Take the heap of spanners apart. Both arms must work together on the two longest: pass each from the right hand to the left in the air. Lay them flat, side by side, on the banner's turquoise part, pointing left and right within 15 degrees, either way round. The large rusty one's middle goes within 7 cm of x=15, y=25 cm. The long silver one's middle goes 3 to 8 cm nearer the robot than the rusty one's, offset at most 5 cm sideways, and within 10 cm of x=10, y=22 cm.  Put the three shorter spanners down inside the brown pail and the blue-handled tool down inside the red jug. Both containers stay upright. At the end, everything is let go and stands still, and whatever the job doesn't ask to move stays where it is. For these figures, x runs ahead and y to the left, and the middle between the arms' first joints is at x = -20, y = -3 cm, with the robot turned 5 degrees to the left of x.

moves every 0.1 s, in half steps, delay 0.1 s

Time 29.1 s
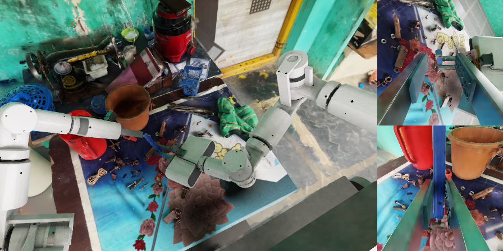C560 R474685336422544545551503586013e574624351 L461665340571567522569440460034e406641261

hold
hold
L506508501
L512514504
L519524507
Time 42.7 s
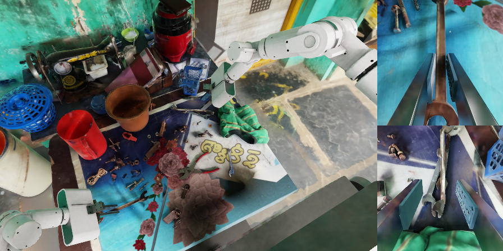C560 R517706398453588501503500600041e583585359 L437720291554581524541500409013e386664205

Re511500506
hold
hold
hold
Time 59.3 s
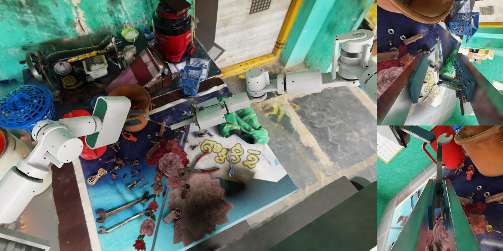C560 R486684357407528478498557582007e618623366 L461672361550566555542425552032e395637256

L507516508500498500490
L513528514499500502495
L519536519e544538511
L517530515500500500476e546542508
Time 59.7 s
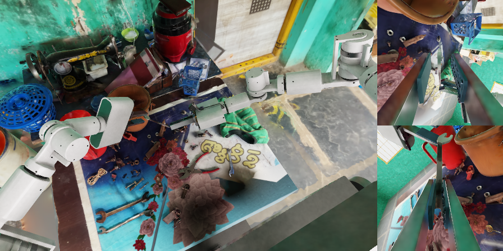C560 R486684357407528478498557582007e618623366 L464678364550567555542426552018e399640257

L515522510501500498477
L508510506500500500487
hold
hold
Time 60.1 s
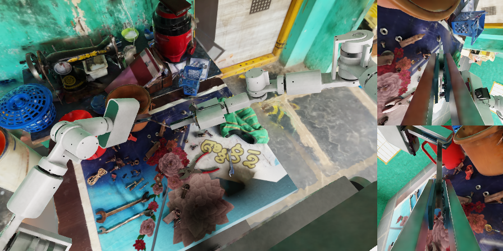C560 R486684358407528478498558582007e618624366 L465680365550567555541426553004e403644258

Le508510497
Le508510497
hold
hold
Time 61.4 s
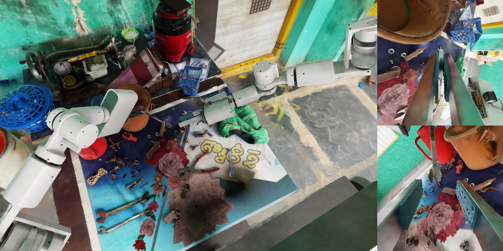C560 R497686366412545485512552584041e617606367 L458671373537573557563435543004e406632265

R532532577521512450500 L441418571519518555497
R528534576522512448500 L435430577519518555497
R523542568524512449500 L432450580518518552497
R522552561522510448500 L429460585518516552497e559450530
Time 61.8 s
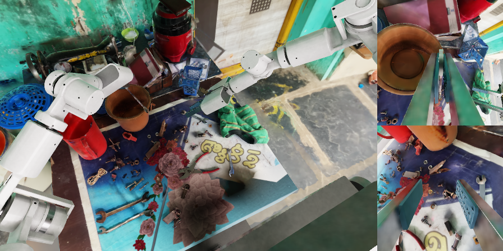C560 R503694383436576503538528588041e593582360 L443656389514575564590463524004e414616274

R520558549521510450500 L445472568513512540497e558468523
R516560540519510454500 L464484549509510527497
R509544525512506468500 L482490527506506514497
R506530510508502480500 L496496507
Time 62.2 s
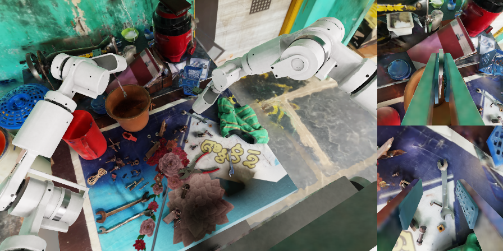C560 R507705392463591518549503587041e566578345 L433653400501572569598484515004e422608278

R503514506505502491500e480516487
R502504501
R499500502
hold
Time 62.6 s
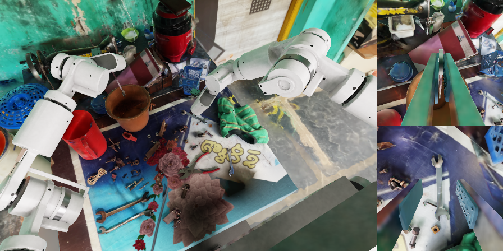C560 R508707393467592519550500587041e561581342 L434653401502572569598484514004e422609278

hold
R500512500500500500484 L502518496
R500524500500498500484 L503538495
R501544498501498498493 L506576492
R501556498501498498500 L506604488
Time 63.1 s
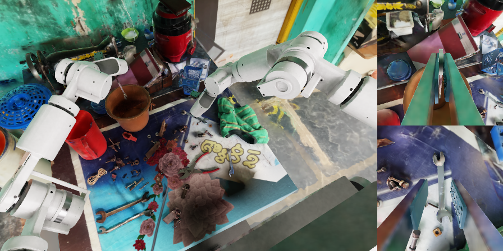C560 R507712393467592518549501587027e561585342 L435661400502572570598484514004e422615277

R501550498 L507616486
R501540498501498498500 L507616486e514582482
R500526500 L506594488500498500497e519566485
R500514500 L506576489
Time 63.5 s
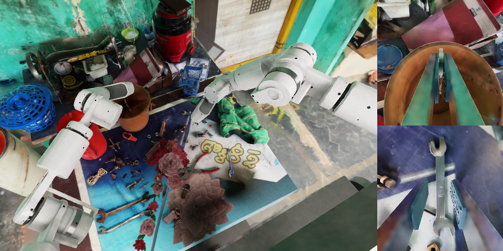C560 R508721392467593518548500588027e560592344 L435685397501572569597484516004e422629274

R500506500 L505546496
L504524497
L501510498
hold
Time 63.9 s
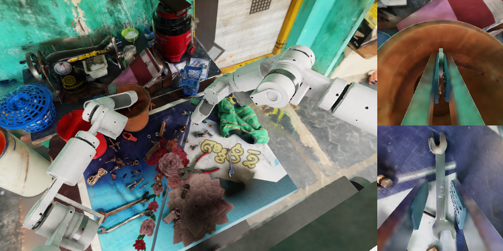C560 R508722393467593518548500588027e560593344 L436691396501572569597484515004e423634272

hold
hold
R500502500500500500473 L500500500500500500519
R498502499500500500473 L500500500500500500519
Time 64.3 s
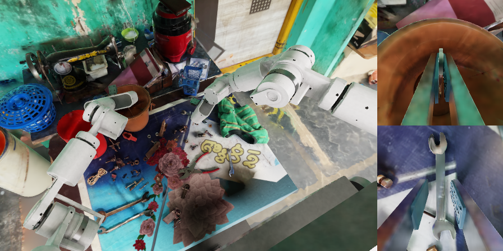C560 R507722392467593518548500588016e560593344 L436691396501572570597484515010e423634272

R499498502500500500484 L500500500498500499512
R500496500500500500489
R500498500500500500489
R500500500500500500489
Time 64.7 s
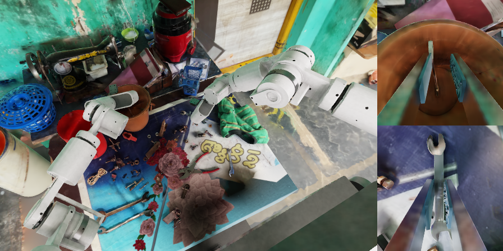C560 R507722392467593518548500588011e560592344 L437690396501572570597484515022e423633273

R500488500 L499482502
R500478500 L498464504
R492450494496498507490 L514448487497498487500
R485426485490498515490 L529438470492494476500
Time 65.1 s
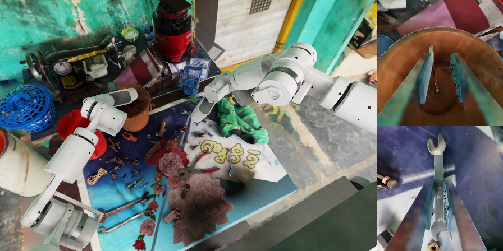C560 R507714390464592515547504588011e566586347 L439682394505573568596478517022e421633272

R471408474484498528490 L552456443485492459510
R456400459476494537490 L573472420483490446510
R447410446474494541490 L580482411481488441500
R439422435472496542490e582504547 L581486409479488440500
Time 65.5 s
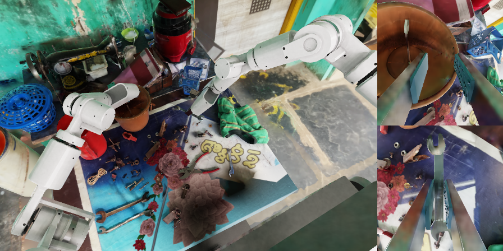C560 R499697382443582500539527588011e579580354 L453675380527574561581448528032e416638268

R434434428472494542490e567528541 L574490417481490445500
R430442421472494542490 L568492425485492451500e484552460
R446458438477496531490 L543496452490496468500e485532472
R459470457484498523490 L520500474495498484500
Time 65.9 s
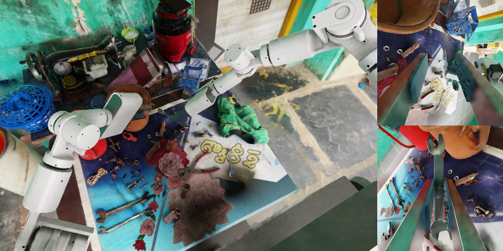C560 R484685366423561482523553581011e591586362 L466673365548568555556428539032e413648261

R479484476491498513490 L510498489497498494500
R495496493
hold
hold
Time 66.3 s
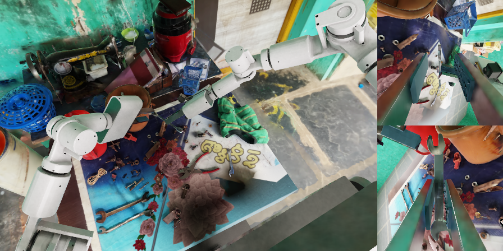C560 R482683362420556479519558579011e594590363 L467673364550567555554426541032e413649260

hold
hold
L504506505500500500490
L509514509500500500490
L516524517502500501495
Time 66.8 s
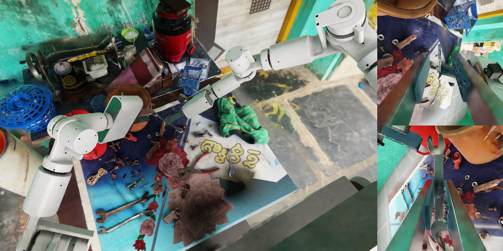C560 R482683362420556479519558579011e594590363 L468674365550567555554426541024e414650260

L520532522
L518526518501500498477
L511518513501500498477
L506508505500500500488e492492503
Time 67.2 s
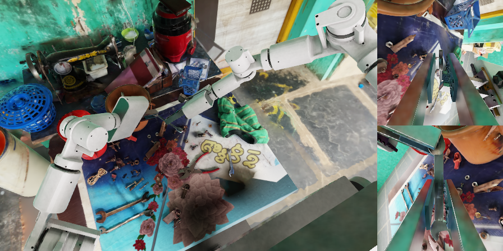C560 R482683363420556480520558579011e594590363 L471680369550566556553426540004e417650261

Le487490503
hold
hold
hold
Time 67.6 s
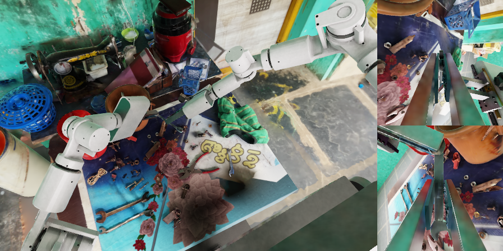C560 R482683363420556480520558579011e594590364 L472680369550566556553426540004e416649261

hold
R502500501500500500531
R502498501500500500531
R514492503500500500523 L496496503501502503497
R527486505501502498510 L495492506502502505497
R553488498500512491500 L480468521509508518497
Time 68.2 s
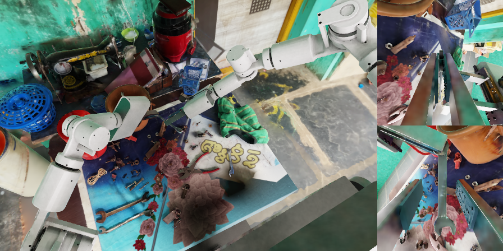C560 R484681362420556479520558579041e596586363 L471679369549567556556427539004e415646263

R574494488500522482500 L466448536514514530497e477432531
R588508478500536470500 L451426551520518540497e480408539
R596522466500546464500 L439416561524522549497
R599526457501546462500 L430424570525522551497
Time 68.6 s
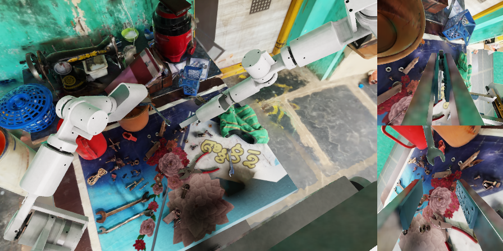C560 R503683357430571499551551570041e596569357 L461666379536572559580443520004e414631270

R600528455500548462500 L426438574525522551497
R597534456501548460500 L427454577523520548497
R596540457501548460500 L427468577522520545497
R588552460501548460500e410494426 L449478555516514531497
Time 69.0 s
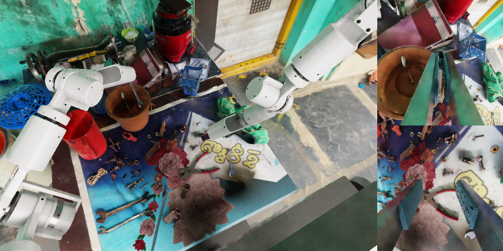C560 R524691347458589519585531543041e580557341 L444656396520571568597476496004e416616275

R583566462499548459500e424528456 L469486534509506518497
R575568464496546464500 L487494516504504509497
R566564469499540468500 L498496504
R542544479500526478500e485560533
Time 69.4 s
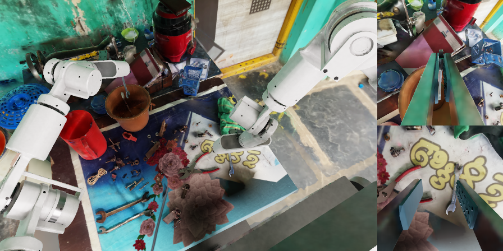C560 R542705340495596528600503508041e566563334 L441654400516570570599485492004e419610277

R523524485499514488500e503544538
R512510495500506496500
R504504497
hold
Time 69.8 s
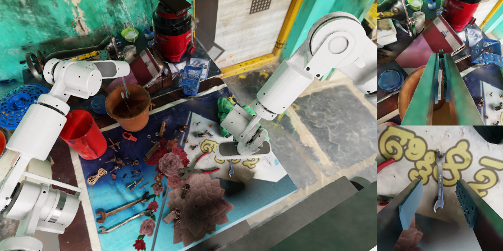C560 R544708338499596528600499504041e565569337 L441654400516570570599485492004e419610277

hold
hold
R502512501500500500485 L501518498
R502524501498500499485 L503538495
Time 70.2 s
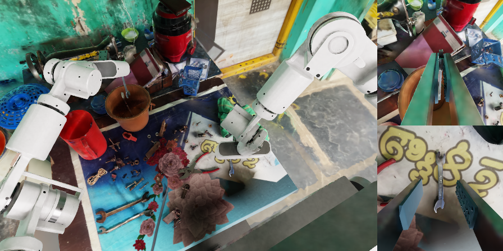C560 R544709339500596528600499504031e565573339 L441657400517570570598485492004e419614276

R501542498498498499493e508558540 L506574489
R502556496e512578551 L505602487
R506550497500498500500 L503616486498498499497
R504540497 L506614485e512580481
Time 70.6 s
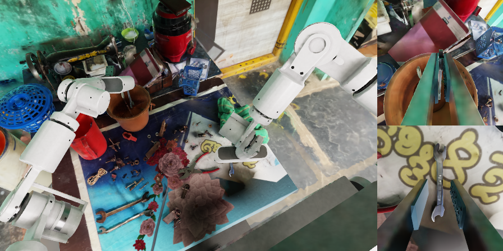C560 R544718338499596527600499505027e566582345 L442675398516570570599484493004e418624274

R501526498e519548532 L506594488e514566482
R501514498e532546539 L503574490
R502506501 L503542495
L504520497
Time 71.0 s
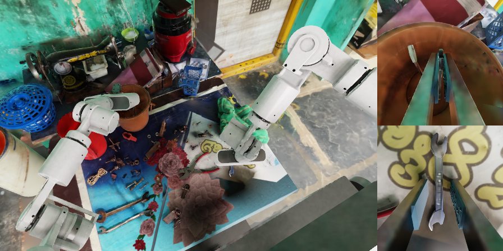C560 R545722338499596527600499505027e568589349 L443691396516570570598484493004e420634272

Re515514515 L501508498
Re515514515
hold
hold
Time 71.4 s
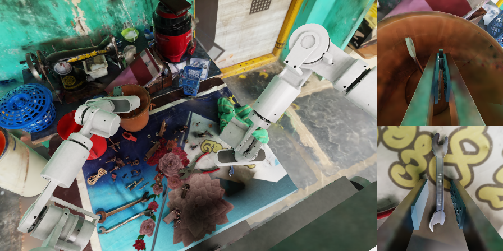C560 R544722338499596528600499506027e570591351 L442692395516570570599484493004e420635271

hold
hold
hold
hold
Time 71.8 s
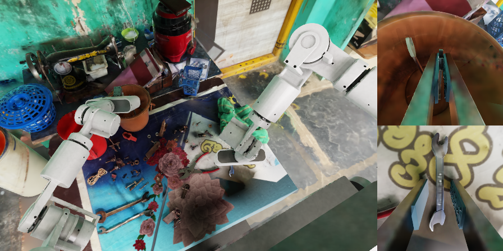C560 R544722338499596527600499505027e570591351 L442692395516570570599484493004e420635271

hold
hold
R500500500500500500473 L500500500501500498519
R500500500500500500473 L500500500501500498519
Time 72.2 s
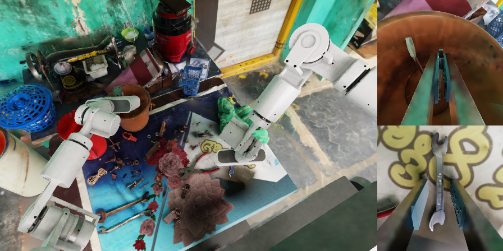C560 R544722338499596527600499505016e570591351 L443692395516570570598484493010e420635271

R500500500500500500484 L500500500500500500512
R500500500500500500491
R500500500500500500491
R500500500500500500491
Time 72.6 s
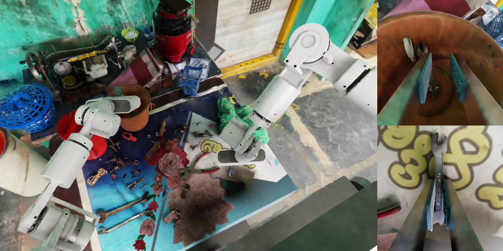C560 R544722338499596527600499505009e570591351 L443692395516570570598484493022e420635271

R500488500 L499482502
R500478500 L498462504
R486454506492510503491e546484528 L512446490496496491500
R474432511487520504491e569478540 L524436474489494483500
